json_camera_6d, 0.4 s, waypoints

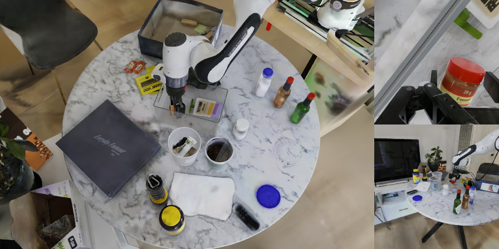R -45 -56 1170, -3 61 79, 35 74 -57, 64. Camera 1049, 0 -45 -89
{"arm": {"position": [-0.045, -0.056, 1.170], "rotation": [0.935, -0.264, 0.238, 0.355, 0.743, -0.568], "gripper": 0.064}}

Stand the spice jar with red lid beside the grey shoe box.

{"arm": {"position": [-0.049, -0.052, 1.172], "rotation": [0.932, -0.253, 0.258, 0.358, 0.751, -0.555], "gripper": 0.064}}
